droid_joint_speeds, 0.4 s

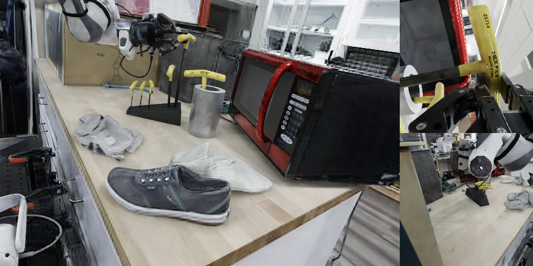R joints 7 12 25 -129 -102 86 -122, 602 52 288, 62 -78 9, -20 -4 98, 22. Camera 141 -653 306, 60 71 -37, 79 -59 17

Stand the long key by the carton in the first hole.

[0.00, 0.00, 0.00, 0.00, 0.01, 0.01, -0.01, 0.57]
